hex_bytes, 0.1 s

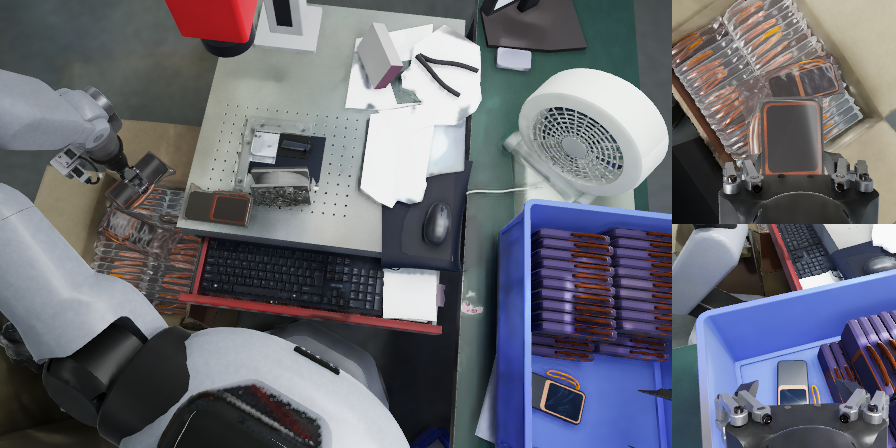R 482 747 -100, -53 82 21, 37 0 93, 87. L -485 964 394, -10 99 -1, -77 -7 64, 68. Camera 937, 0 96 29, 100 0 0

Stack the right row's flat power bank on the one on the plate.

80080080080080080007A8197BB740814822629B44
